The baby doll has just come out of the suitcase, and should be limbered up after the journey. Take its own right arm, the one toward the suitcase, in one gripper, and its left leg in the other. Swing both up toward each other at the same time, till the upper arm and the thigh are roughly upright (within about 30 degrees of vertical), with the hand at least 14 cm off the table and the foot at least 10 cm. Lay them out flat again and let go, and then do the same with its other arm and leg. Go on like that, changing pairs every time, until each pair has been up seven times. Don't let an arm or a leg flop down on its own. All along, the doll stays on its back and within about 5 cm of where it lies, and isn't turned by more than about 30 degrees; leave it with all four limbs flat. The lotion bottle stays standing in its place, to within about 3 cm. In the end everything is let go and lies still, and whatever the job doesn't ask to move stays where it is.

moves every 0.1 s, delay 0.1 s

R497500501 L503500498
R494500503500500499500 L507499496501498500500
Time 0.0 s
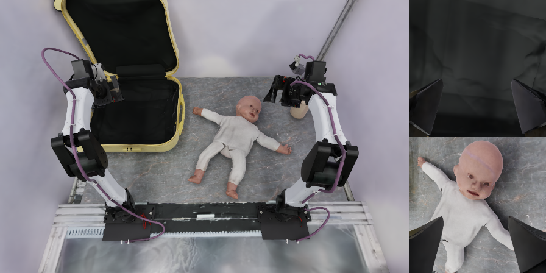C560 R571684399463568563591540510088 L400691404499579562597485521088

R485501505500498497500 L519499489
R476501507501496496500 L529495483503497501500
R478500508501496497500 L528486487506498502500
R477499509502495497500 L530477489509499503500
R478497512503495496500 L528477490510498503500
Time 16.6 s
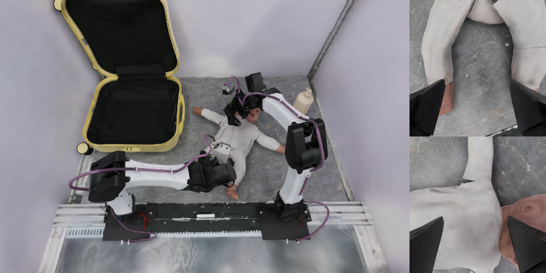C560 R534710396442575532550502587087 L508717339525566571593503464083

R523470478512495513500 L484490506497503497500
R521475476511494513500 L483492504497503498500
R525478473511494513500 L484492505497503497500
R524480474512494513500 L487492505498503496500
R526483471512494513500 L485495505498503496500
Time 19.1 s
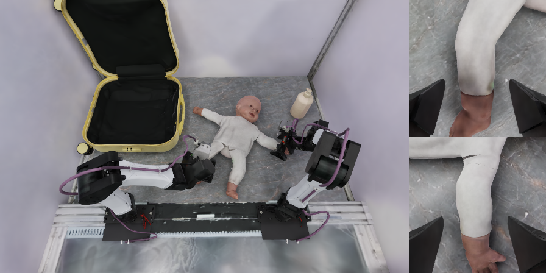C560 R578730371428553544550496587087 L495730344525566571594500467083

R497497500502501507500 L502504498498503500500
R497495500502502507500 L501503498498503500500
R497493500503502507500 L500503497497503500500
R496491500503502507500 L500502498497503500500
R495491499503502507500 L501502498498503500500
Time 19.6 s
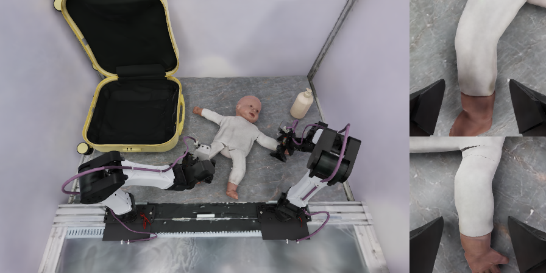C560 R579733371427553544550498586087 L495732344524566571594501467083

R495490499503501507500 L502501498498503500500
R494489499502501507500 L502501498498503500500
R494489498502501508500 L502500498498503500500
R494489498502501507500 L502500498498503500500
R494489498502501507500 L502500498498503500500
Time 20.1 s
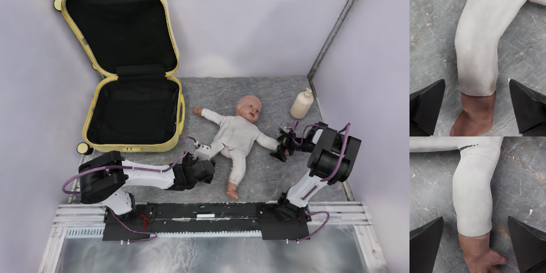C560 R579733372427551545551498586087 L495732344525567570594501466083

R495491498502501505500 L502499499
R495493498501500504500
R497495498 L501498500
R498496499 L501498500
R500498500 L501497500
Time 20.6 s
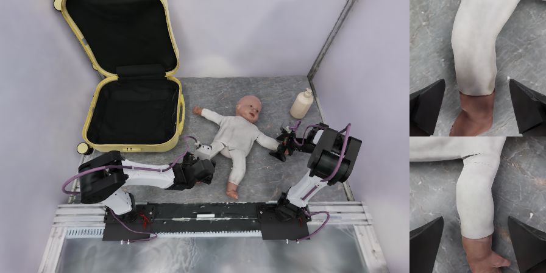C560 R578731371424547546551499586087 L495733344526568569593501464083

L500497500
L500497500
L500497500
L500497500
L500498500
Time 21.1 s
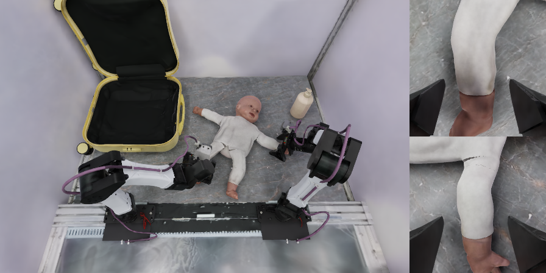C560 R578730371424547546551499586087 L495732344526568569593501464083

hold
hold
hold
hold
R501503499500500499460 L500500500500499500460
R500503499500500499460 L499500500500499500460
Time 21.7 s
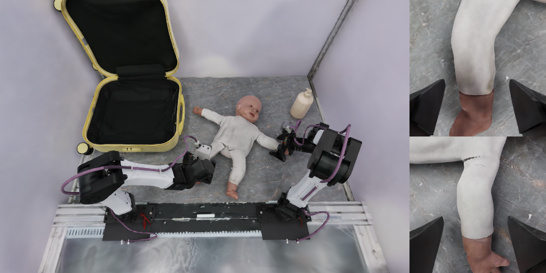C560 R578730371424547546551499586076 L495732344527568569593500464072

R502506495494502496460 L495503497498500503460
R504507491489503493478 L490505494495500506484
R506501490484504487482 L487502492492500509486
R509497488480504481486 L484500489489501512487
R510490492481504476487 L484496489487501513487
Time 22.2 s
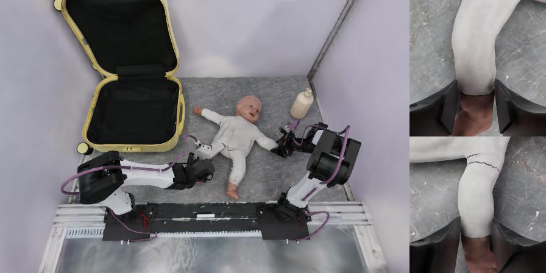C560 R577730368429557541553505585040 L494731343524571566593502464044

R512485497482503474488 L484494489487501513490
R512483501484503473490 L486492490487500513490
R511482502485503473490 L486490490487500512490
R510482502486504473490 L487489490487500512490
R509481504487503473490 L487488491487500512490
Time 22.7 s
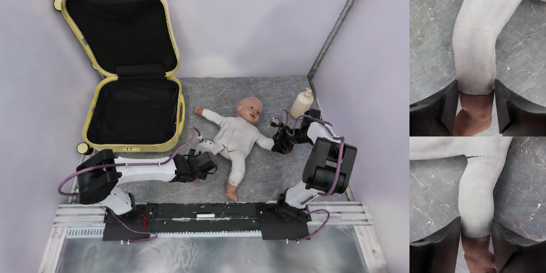C560 R576725368444577529553507584040 L493725342518578559593506463044

R508479505488503473490 L489486492487501512490
R507478508489503473490 L491485494488501512490
R507479510490502473490 L495483498489501511490
R507480513490502473490 L498480501490501510490
R506482515491501472490 L503478506492501507490
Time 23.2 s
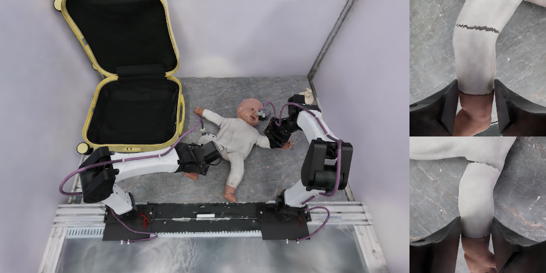C560 R572718368466593512554509584040 L493716343511586550592510463044

R504482515491501472490 L507476511494501506490
R502482516492501472490 L512477515496501504490
R501482516492500473490 L516478519497501502490
R498483518493499473490 L520481524
R496484518494498474490 L523483528
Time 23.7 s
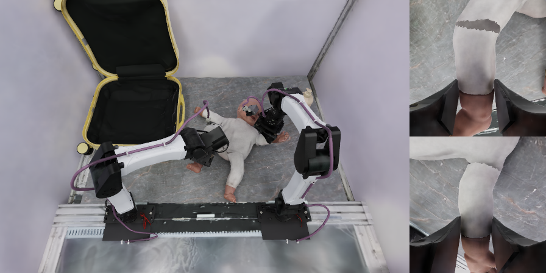C560 R568713372490599495553509584040 L497707348507589546592512462043

R494486520495498476490 L526487530501501498490
R492488522497498478490 L527492531
R492491523499498482490 L524498527501500498490
R492494524501498485490 L522500524501500498490
R494497524504498490490 L518503519
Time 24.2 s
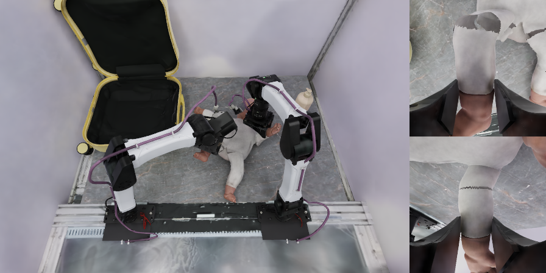C560 R563711375506599486551509585040 L504703356508588547592512462043

R495499525507498493490 L515503515500499498490
R496502527510498498490 L511503509501499497490
R495503530513497502490 L508503505501498497490
R497504531517496508490 L502504497501498496490
R497504532522495514490 L498505490502498495490
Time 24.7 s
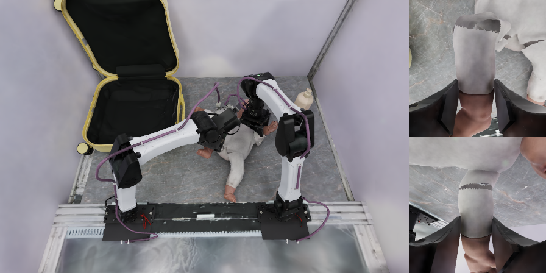C560 R561711377507599485550509586040 L505703358509587548592511463043

R503505530525495519490 L493510482502497495490
R508505527526496521490 L488512478502496495490
R511505524526496520490 L489518477502497495490
R512505523526495520490 L491522479502497495490
R515507522526494518490 L497527484503497494490
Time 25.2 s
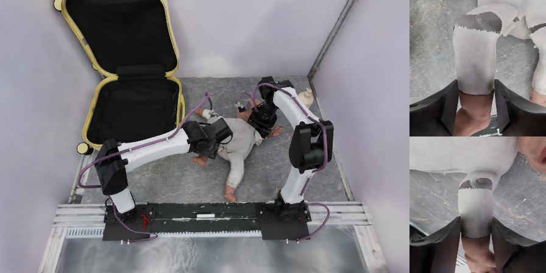C560 R565712374479598503549508587040 L499707350511586550593509464043

R517509521526493517490 L502530489505497493490
R519513520527493516490 L507531494508498491490
R520516521527493516490 L511529499510498489490
R517518523528493516490 L516523504512498486490
R512517527529493517490 L520516509514498484490
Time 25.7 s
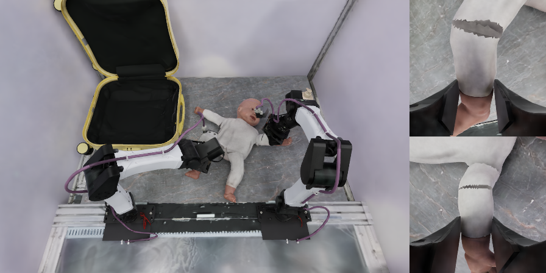C560 R574719368457589517550508586040 L493721343510585551593510465043

R506512529530494518490 L522511512515498483490
R502505529530494519490 L523507513516498482490
R501501529530495519490 L523504513516499483490
R502500528530495519490 L522503513516499483490
R502503527528496517490 L520502512514499485490
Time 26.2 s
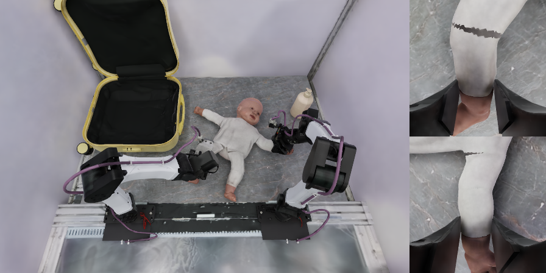C560 R577728367437570533552506585040 L493731343518577561594506466043

R503505526526496514490 L518501510513499486490
R502502525522496509490 L517500509510499488490
R502501522519496506490 L515503508507499490490
R502503518515496503490 L513505506505499492490
R503505516514496502490 L512507505504499493490
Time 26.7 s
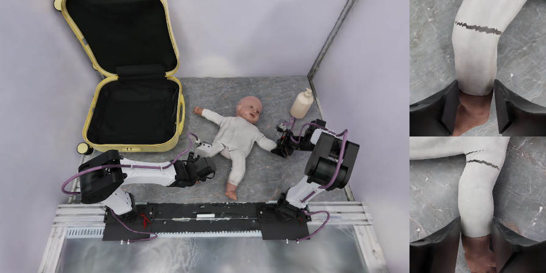C560 R577731369429557542553505584040 L493731344521571567594504466043

R502506513512496501490 L510508503503499494490
R502508510509497499490 L509509502502499495490
R503510508507497498490 L507510501500500496490
R504512506505498497490 L505512500
R503512506504498497490 L505512500499500497490
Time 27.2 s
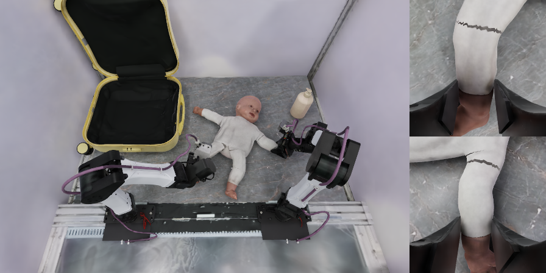C560 R577732370427552544554504584040 L494732344522569569594503466043

R503511505504497496490 L505512499
R503511505504497496490 L505511498
R503511505504497496490 L505511498
R503511505504497496490 L505511498
R503511505503497496490 L505511498
R503511505503497495490 L505511499
R503511505503497495490 L505511499
R503511505503497495490 L505511499
R504497505503498495540 L505497498499500498540
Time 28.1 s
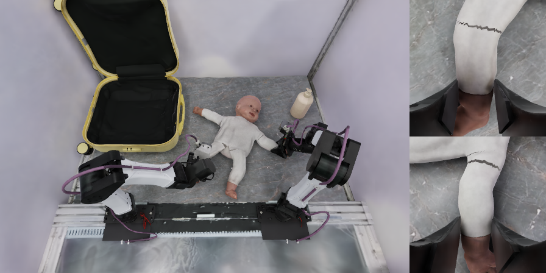C560 R577732370427551544554504584040 L494732344523569569594503466043

R504483505503498495540 L505484498499500498540
R500474504499500496540 L502482498498500499534
R497465505495502496511 L500480498498500501500
R491459513495503495507 L502480498
R486459518494503494500 L501482497
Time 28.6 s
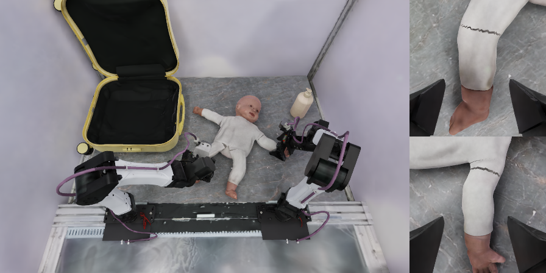C560 R575723371428554544553503584087 L493726344522570568594504466082

R488469515494503495500 L500486497
R486472519495504494500 L505482497
R484474522495505494500 L510479497499499499500
R488479520497505494500 L511482497
R483476525499504493500 L517482495501500497500
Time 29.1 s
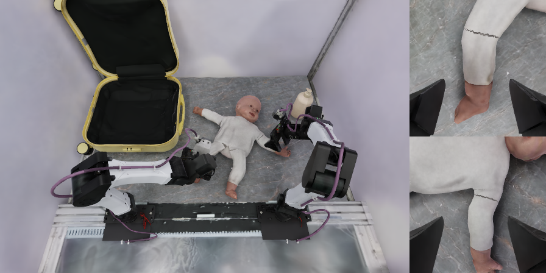C560 R567715375429559539553508584087 L495721344522570568594503466082

R482476529500505492500 L519485493
R485477529501505492500 L518487494502500499500
R479477533502504492500 L521488495503500499500
R477481534501505492500 L520494496503500500500
R475482536500505492500 L520497495
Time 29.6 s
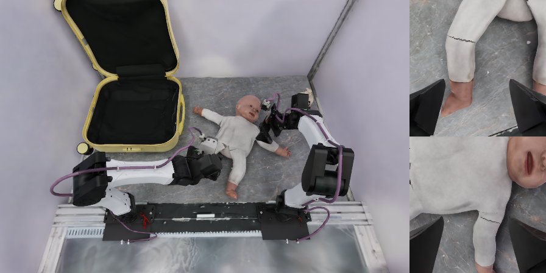C560 R558709380433565537554508584087 L501716341526568568593500464082

R469485539500504492500 L522497495502500500500
R469489539499504492500 L524496495503500500500
R468491539499504492500 L523497495503500500500
R466492538499504492500 L525498494503500500500
R465494536499504493500 L526499493503501500500
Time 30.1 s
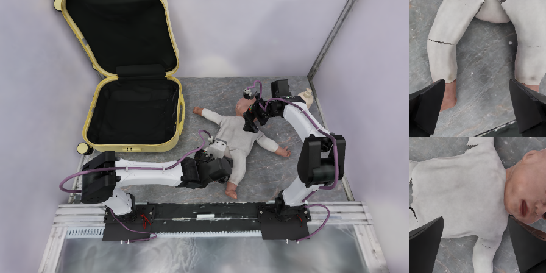C560 R542706391437571532553508585087 L510714338529567568592500461082

R471495531499504493500 L523499494503500500500
R470497531499503493500 L526500493504501500500
R469499532499503493500 L528500493504501500500
R475499528500503494500 L524500495504500500500
R472501527500503494500 L527501494504501499500
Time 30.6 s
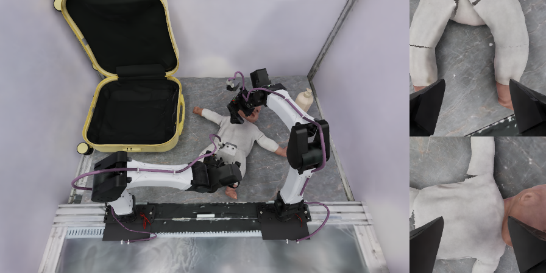C560 R529706399441576528552509585087 L519714334532565569591500458082

R472503527499503494500 L529502493504501499500
R467504532500503494500 L533506492504501498500
R463507532500502494500 L536510491504501497500
R466511528499502493500 L528516494503500496500
R468512527499503493500 L522519497503499496500
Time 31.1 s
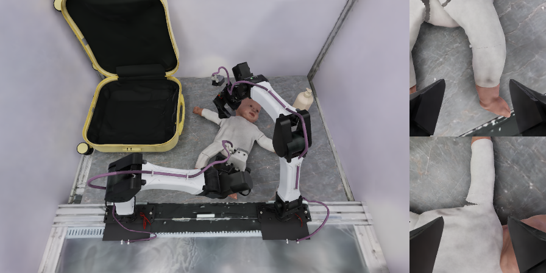C560 R517710407445580524551510585087 L528718331534564569589501455082

R469515528500503494500 L516520500502499496500
R470518527501503494500 L511522501502499497500
R470523528502503496500 L506523501502499498500
R470525528504503497500 L502525500
R475522526505503498500 L502522500
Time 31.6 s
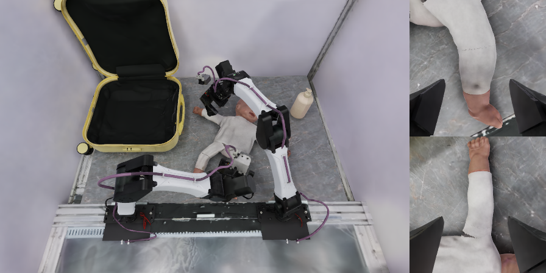C560 R506718414448582521551511585087 L530723331536563569589499455082

R479521523506502499500 L502520500
R482518521507502500500 L502518500
R484515521509502501500 L501518500
R485510521509502501500 L500517500
R488512516508502500500 L500516500502499502500
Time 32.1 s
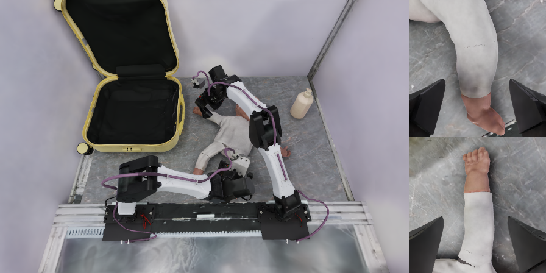C560 R502725418448582522552510585087 L531727331536563569589498455082

R491516511505502499500 L499515500
R493519508504502499500 L499515500
R494518507503502498500 L499514500
R494516507504501498500 L499513500
R494513506504501498500 L498514500
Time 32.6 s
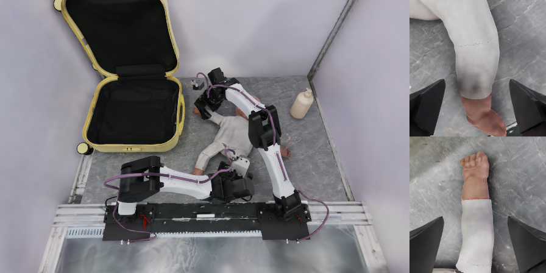C560 R501729417448582522552510585087 L531728331536563569589499455082

R495513505503501498500 L498514500502499502500
R496512504503501498500 L497514500502499503500
R496508506504501498500 L498513500501499503500
R495507507504501498500 L498512500501499502500
R495505508504501499500 L498511500
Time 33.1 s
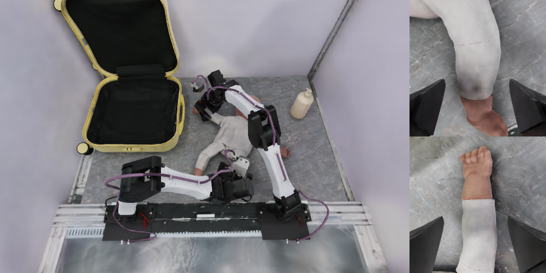C560 R502732416449583520552511585087 L530729331535563569589499455082

R494503509505501499500 L498511500
R494503509505501499500 L498510500
R495503508504501499500 L499507499
R496504506503501499500 L500502499
R499504504
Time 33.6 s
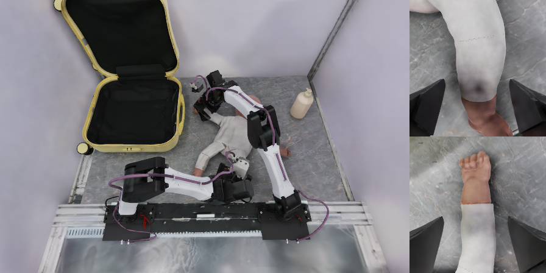C560 R500732417449583523552508585087 L530732331534563570590502456082

R500501504 L501498500
R501498503
R500497501
R500497501
R500497501
R500497501
R500497501
R500498501
R500497500
R500498500
R499498500
R499498500
R499498500
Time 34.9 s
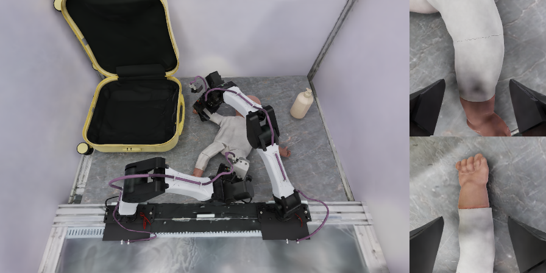C560 R500733418450583525553506585087 L530732331534563570590501456082

hold
R501501498
R501501498
R501501498
R500502498499500500460 L500500500500500500460
R500503498499500500460 L500500500500500500460
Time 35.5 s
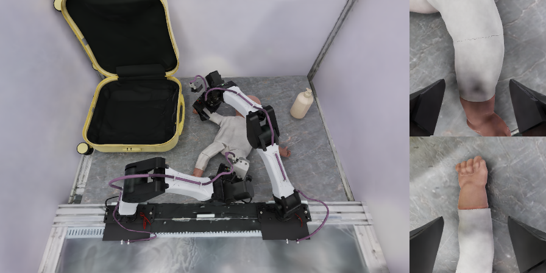C560 R500732419450583525553506585076 L530732331534563570590501456072

R495496504503499505460 L497502498498500502460
R489489511507499509478 L494503496496501504482
R487479513512499515482 L492501494492501506483
R484468514517498521486 L490499492489501507483
R486459513520498524486 L490495491486501508483
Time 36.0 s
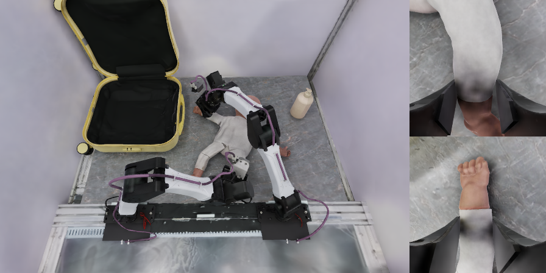C560 R500732419445579528553507585041 L530732331533564569590501456048

R487452511520497525486 L491492489485502508490
R490447509521497525490 L490489489485502508490
R492442506521497525490 L490487490485502508490
R495438504521497526490 L489485490486502508490
R499436502520497525490 L489484491486502508490
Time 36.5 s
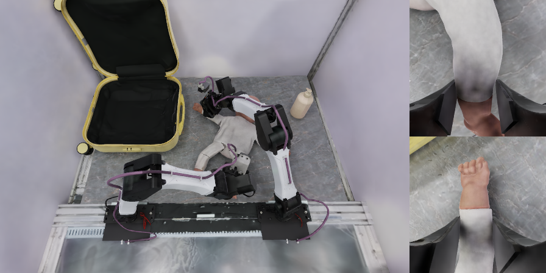C560 R500726418431561538551505586041 L530729330530573561590499457047

R502438499520498524490 L489481491486503507490
R505442497519498523490 L490478493487503507490
R507446495518498522490 L491475495488503506490
R509449494518498521490 L492472497489503506490
R511452493517498520490 L494469501490502504490
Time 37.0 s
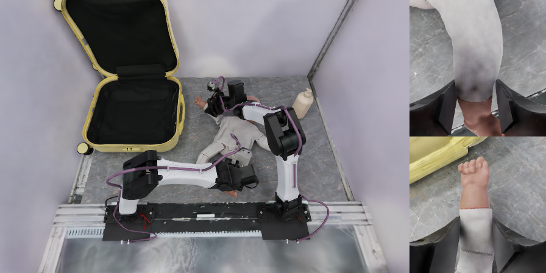C560 R503715416419537546550502587041 L529723330527582551590497457047

R512454491517498520490 L496467503491503504490
R514456490516499519490 L498467508493503503490
R515459489515499518490 L500468512495503502490
R515461488515499517490 L502471516496503502490
R515463488514499516490 L505475519497503501490
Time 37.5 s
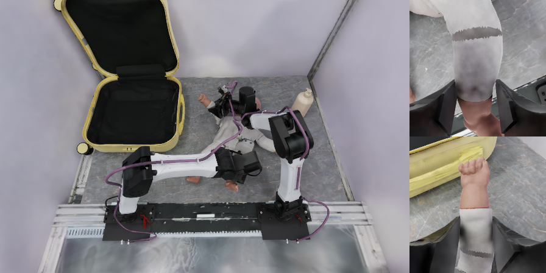C560 R508709413414516549549501587041 L529712334526585546590496456047

R516467487513499515490 L508478523498502500490
R516469486513499515490 L509482526
R516474487511500513490 L511485529
R516479487509500512490 L512487531500501498490
R513485490507500509490 L513491530
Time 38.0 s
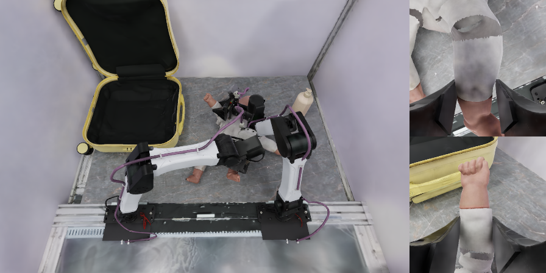C560 R512706410413502550550499587041 L531707340526586544590496456047

R512490491505500508490 L512495527
R509495494503501505490 L512498523500500497490
R507499495502501504490 L511499519500499497490
R505507496498501500490 L509500511499498496490
R504513497495501497490 L509500508500497496490
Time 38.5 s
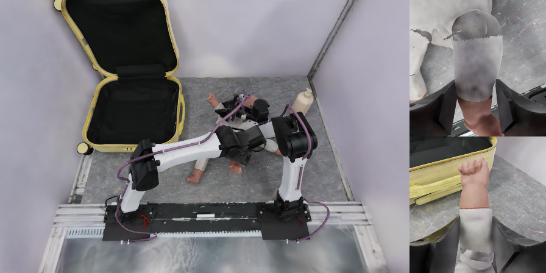C560 R515705408413497550550500587041 L533705346526585545590496456047

R502519498491501493490 L508501500500496496490
R500525499488501490490 L507502494500494495490
R497529500485501486490 L507505485500493494490
R495532500483501484490 L504508479501493494490
R495533500482501482490 L504512474500494494490
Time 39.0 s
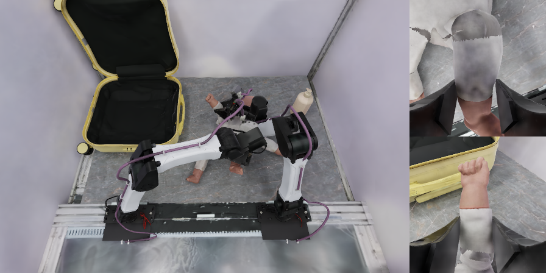C560 R512706409412505548548501588041 L533706343526584548592495460047

R496534500482502481490 L504514473499495495490
R498535499482502480490 L507516478500495494490
R499536497482502479490 L509517484502496493490
R499537496482501479490 L511518490505496492490
R500538495482501478490 L512516496508497492490
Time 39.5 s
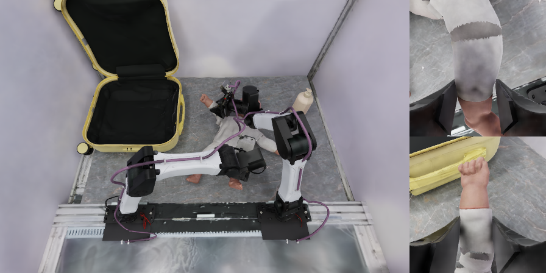C560 R507710413415528545547503588041 L531717331524585547593495463047

R500541495482501477490 L513511502511497491490
R499543494482500477490 L512508505513498491490
R500545493482500476490 L512506506514498491490
R501547491482499475490 L512504508514499491490
R504548489481499474490 L512502508514499492490
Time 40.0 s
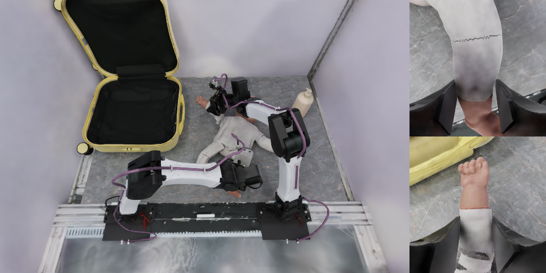C560 R503715416422550538547506588041 L531727329525579557593497463047

R506549487481499473490 L511502509514499492490
R509550486481499472490 L511502509514499492490
R511550485481500471490 L511504508513499492490
R511549486483500472490 L510505508512499493490
R512545487485500475490 L510506507510499494490
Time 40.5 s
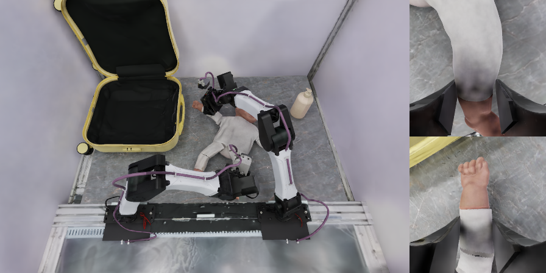C560 R499725417435570529547508588041 L531731330528570565592500461047

R514536486488500479490 L510504507508498495490
R513529487490499483490 L509504506506498496490
R511522489493499486490 L508504505505498496490
R509519491494499488490 L506505505505498497490
R508517493495499490490 L506506505504498497490
